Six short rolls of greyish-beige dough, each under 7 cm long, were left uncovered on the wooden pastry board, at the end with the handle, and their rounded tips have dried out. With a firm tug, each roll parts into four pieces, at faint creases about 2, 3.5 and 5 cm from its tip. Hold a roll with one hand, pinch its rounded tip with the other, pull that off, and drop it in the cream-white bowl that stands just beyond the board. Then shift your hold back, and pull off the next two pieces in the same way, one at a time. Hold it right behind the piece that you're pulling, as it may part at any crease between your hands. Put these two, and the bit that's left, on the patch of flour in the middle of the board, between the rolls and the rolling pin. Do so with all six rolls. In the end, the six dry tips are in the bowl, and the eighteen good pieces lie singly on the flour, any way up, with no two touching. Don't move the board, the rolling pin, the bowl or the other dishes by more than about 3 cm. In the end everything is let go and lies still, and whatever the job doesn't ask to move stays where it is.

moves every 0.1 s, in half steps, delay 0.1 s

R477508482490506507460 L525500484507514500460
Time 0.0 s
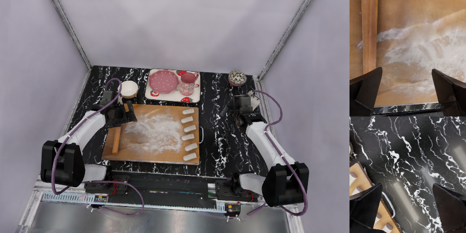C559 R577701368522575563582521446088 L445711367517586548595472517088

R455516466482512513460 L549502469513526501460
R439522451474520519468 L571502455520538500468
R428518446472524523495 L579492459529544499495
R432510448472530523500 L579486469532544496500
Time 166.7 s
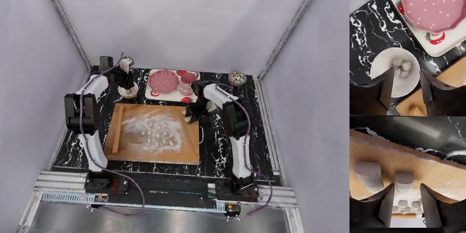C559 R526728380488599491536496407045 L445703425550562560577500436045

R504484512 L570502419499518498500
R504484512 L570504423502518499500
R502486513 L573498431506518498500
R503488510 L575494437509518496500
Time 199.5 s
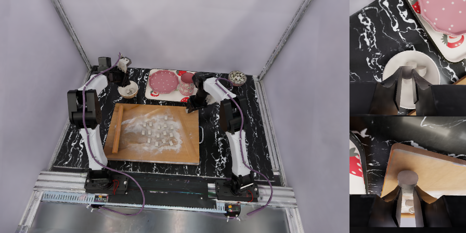C559 R526728394486599495527499404018 L438711434547562562580500440017

L493504500
hold
hold
hold
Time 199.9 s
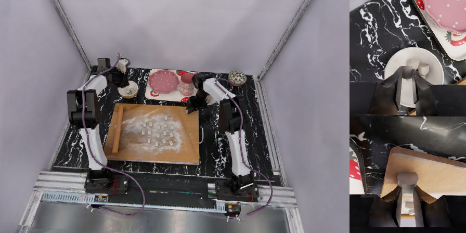C559 R526729394487599495527498404018 L436712434545563563581500441017

hold
R501498502500500500528 L503500498500502500530
R501498502500500500528 L502500499500502500530
R501498502500500500525 L502500499500502500526
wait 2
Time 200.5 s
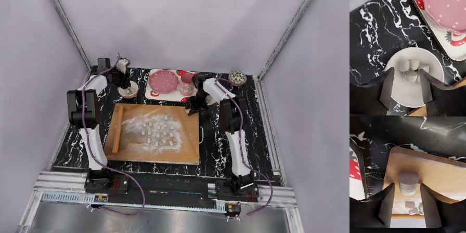C559 R526729394486599495527498404044 L436712434545563563581500441045

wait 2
R510490503 L510472493
R518482504500498500500 L518444487500504500500
R525476507 L524420482
R522476506 L545416467503510498500
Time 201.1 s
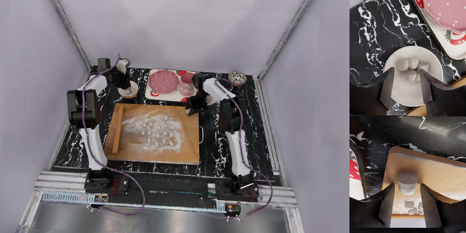C559 R526728393487599494528498404044 L436713432546565561581498442045

R518482507 L565414457509516498500
R511488502 L583422444510522497500
R506488501 L595442433508524497500
R504488502 L593460431505526496500
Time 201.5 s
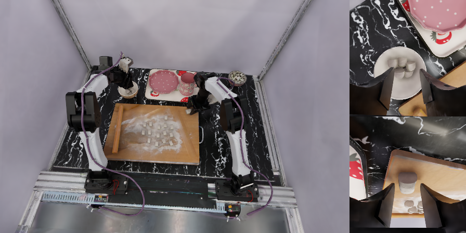C559 R528727394487599494528498404044 L443706428549564559578499437045

R504488502 L589470435506524498500
R502488503 L589470442509524496500
R502490503 L592468447512526496500
R502490503 L594464456515526494500
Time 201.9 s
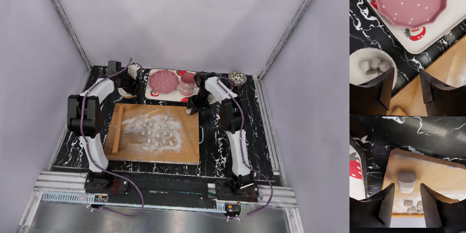C559 R528727394487599493529497404044 L455708417555566552571496430045

R502494503 L598466461515526494500
R501494502 L597472463515524494500
R500494503 L597474463514524495500
R498494501 L597474463512524493500
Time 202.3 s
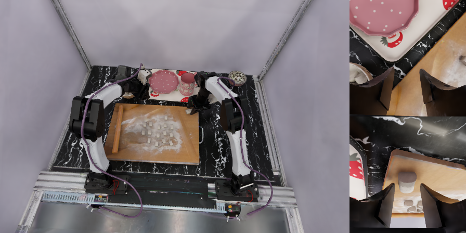C559 R529727394487599493528497404044 L470710409562565545561496421045

R498494501 L597474463514524492500
R498494501 L596474464514522492500
R498494501 L596478462511522492500
R498494501 L597478463511522492500
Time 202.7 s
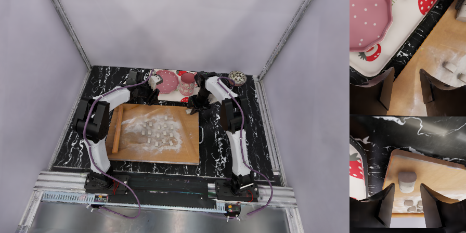C559 R529726394487599493528498404044 L482712404567563539553497415045

R498494501 L596480464508520491500
R498496501 L596488462507520492500
R498496501 L596498462505520494500
R498496501 L595506460504520495500
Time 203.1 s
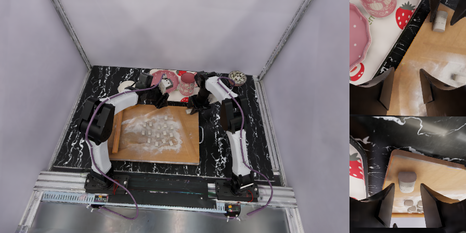C559 R529726394487599493528498404044 L497711398573560533541500409045

R498496501 L596514464501520494500
R498496501 L596512469501518494500
R498496501 L597504476502518493500
R498496501 L596500496507516492500
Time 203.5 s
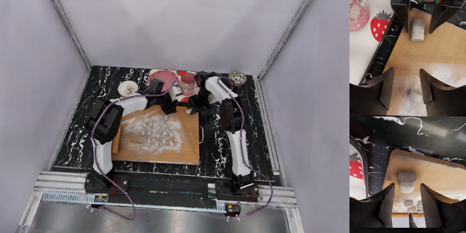C559 R529726394487599494528498404044 L508717391575561525533498406045

R498496501 L590496511508512491500
L577498518508508491500
L565500517507506492500
L551492512505504494500
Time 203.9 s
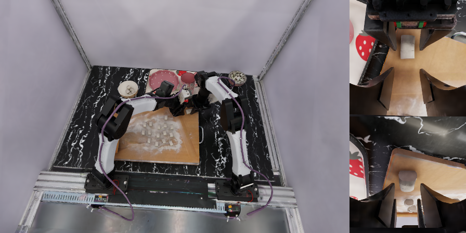C559 R529726394486599494528498404044 L519721391577560520526498404045

R500506500 L541490512507504492500
R500508500 L530490510507502492500
R500512500 L526492508507502492500
R498514501 L525496507505500494500
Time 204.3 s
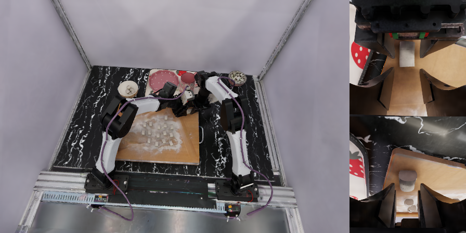C559 R529726394486599494528498404044 L522724392578560519525499403045

R498518501 L522498503504502495500
R500520500 L521502502
R500524500 L520504500
R500524497 L520498500
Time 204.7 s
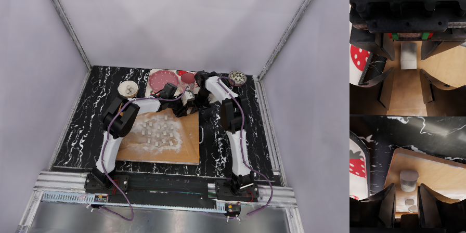C559 R528726395486599495528499404044 L523726393578559520525499403045

R501524494 L519492499
R502524493 L518492497
R502524493 L516492495
R501524492 L516492495
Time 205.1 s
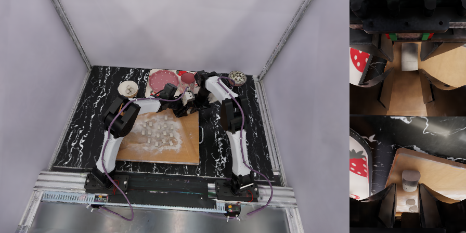C559 R528726395486599496528500404044 L523727393578559520525500403045

R501524492 L516492495
R501522492 L515492497
R502518493 L512492499
R502514496 L507492502
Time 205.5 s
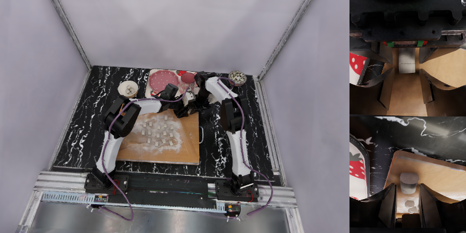C559 R528727394486599495528499404044 L525727392579558519524499403045

R502512499 L504492505
R500508500 L502492506
R500506500 L502492503
R500506500 L502494503
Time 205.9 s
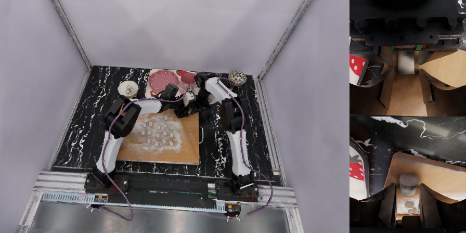C559 R528728394486599495528499404044 L525726393579558520524499403045

R500506500
R500506500
R500506500
R500504500
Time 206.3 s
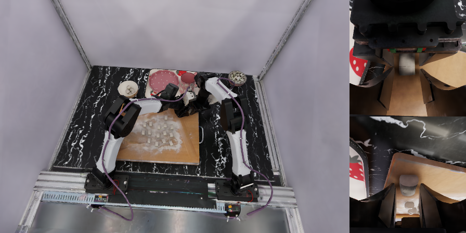C559 R528728394486599495528499404044 L525726393579558520524500403045

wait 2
R498496501
R500496503
R500496500
hold
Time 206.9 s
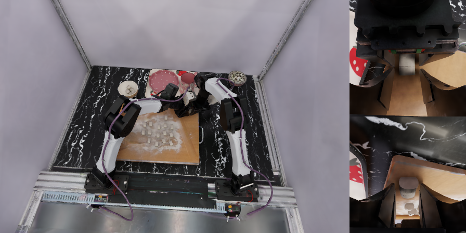C559 R528729394486599494528498404044 L525726393579558520524500403045

hold
hold
R502498499500498500460 L500500500500500500460
R502498499500500500460 L499500498500500500460
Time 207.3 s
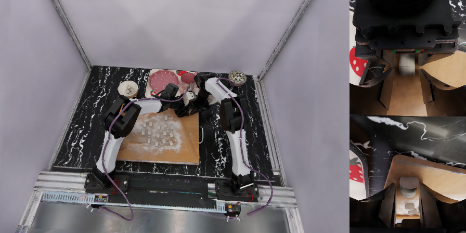C559 R528729395486599494528498404039 L525726393579558520524500403039

R500498500500500500468 L500500500500500500468
R498498501500500500482 L500500500500500500483
R498498501500500500482 L499500498500500500484
R500498500500500500482 L500500500500500500483
R510486503 L478480494
R519474506 L456460488
R523472508 L431448481
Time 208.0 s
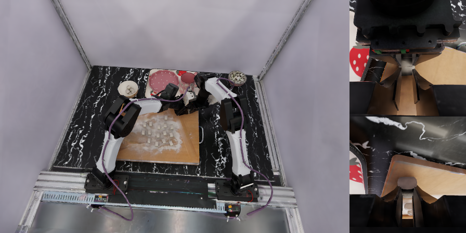C559 R529728394486599494529498404018 L525725393580557520524500403018

R530476510 L410442472
R542486516 L396444470
R539494513504502495490 L393454469500508503490
R525494507 L400468465501520502490
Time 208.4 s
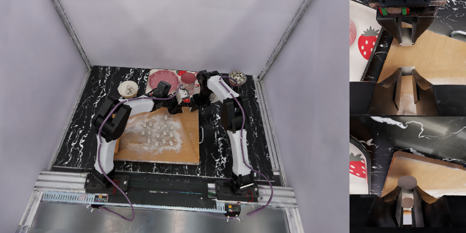C559 R531725395484599493528498404018 L515718391580557521525500403018

R510494503 L400488455500530503490
R506494501 L396500447497534502490
R503494500 L397504441495536504490
R489494496 L405514438497538502490
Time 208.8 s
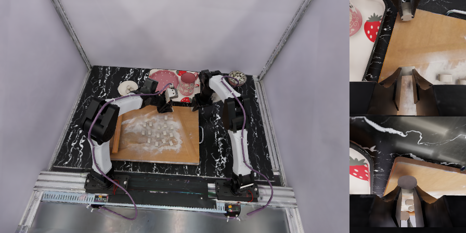C559 R533725396485599493528498404018 L499715388581557513515501401018

R478494491 L417522437497538500490
R472494489 L429532438497538500490
R472494489 L446528443494530499490
R476498491 L467532452494522499490
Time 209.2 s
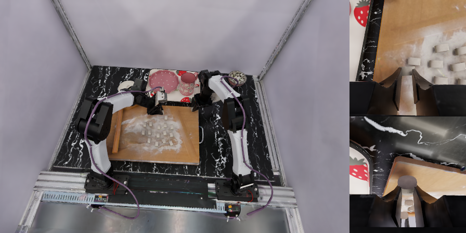C559 R532726395486599493529498404018 L489717385582558504502503400018

R485502496 L480540460492514499490
R492504499 L487546465489510498490
R494506499 L488550467487506499490
R494508499 L488544474489504498490
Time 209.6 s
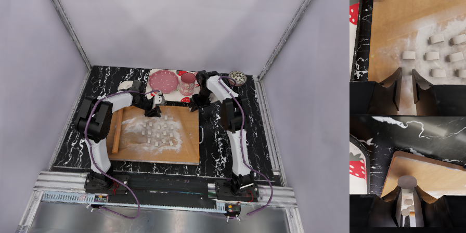C559 R530726395486599493530498405018 L487720382582558499496504400018

R494508499 L489538478492502499490
R493506500 L491530482493502498490
R494510499 L490524483493502498490
R494516499 L490520480492502499490
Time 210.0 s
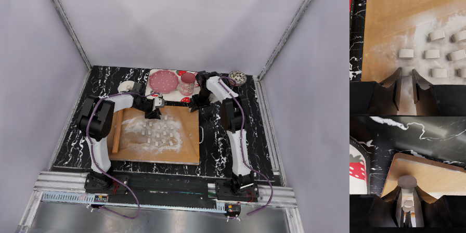C559 R530727395486599494530498405018 L487724382582558498495503400018

R494516499 L490518480492502499490
R494512499 L489516478492502499490
R494508499 L490516480492502499490
R495508496 L491516482492502499490
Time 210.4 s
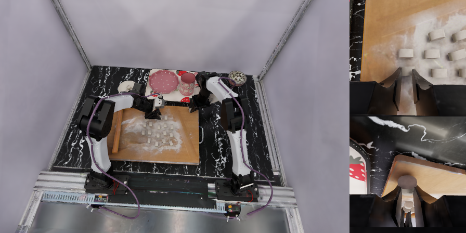C559 R530728395486599495530499404018 L487725381582558497495502400018

R495508496 L492510486493500498490
R495508496 L495506489
R495506496 L497502492
R494502499
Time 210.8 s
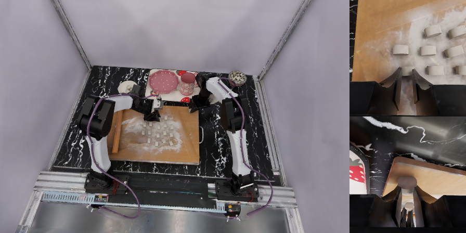C559 R530729395486599494529498404018 L486726380582557495494500400018

R494500499
R496498498
R497498500
hold
